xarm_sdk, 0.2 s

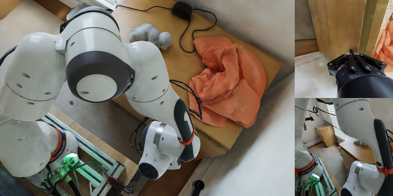R 356 -352 -64, 70 -2 -71, 71 -1 70, 0. Camera 98 -351 938, 27 19 -94, 57 -82 0
arm.set_servo_cartesian([355.9, -352.1, -64.0, 135.5, 0.8, 88.8])
arm.set_gripper_position(1)

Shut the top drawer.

arm.set_servo_cartesian([379.1, -349.7, -62.0, 135.1, -0.3, 88.3])
